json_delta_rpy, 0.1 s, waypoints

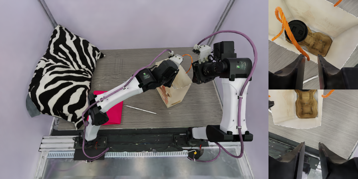R 229 -280 348, 54 21 -82, 37 -93 0, 25. L 271 -164 294, 62 -55 -56, -65 -76 3, 23. Camera -170 9 952, 50 2 -87, -1 -100 -3

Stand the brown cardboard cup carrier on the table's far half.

{"right": {"position": {"x": -0.1, "y": 0.9, "z": -0.1}, "rotation": {"roll": 0.1, "pitch": 0.1, "yaw": 0.1}}, "left": {"position": {"x": 4.1, "y": -1.6, "z": -0.2}, "rotation": {"roll": -0.6, "pitch": -0.3, "yaw": -0.9}, "grip": 0.06}}
